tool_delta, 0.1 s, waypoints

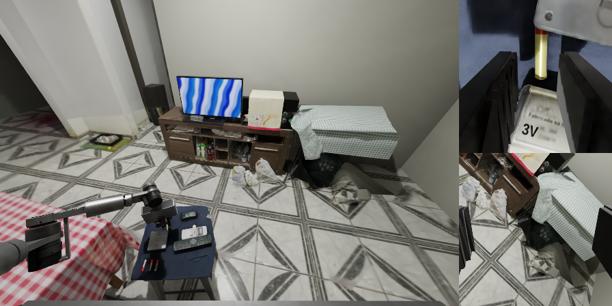R 516 59 269, -1 47 88, 77 -57 30, 72. L -341 778 455, -4 100 7, -94 -2 -35, 23. Base. Camera 822, 0 58 81, 100 1 0

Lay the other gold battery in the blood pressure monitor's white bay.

R500500500 L500501504500499500501 B500500500
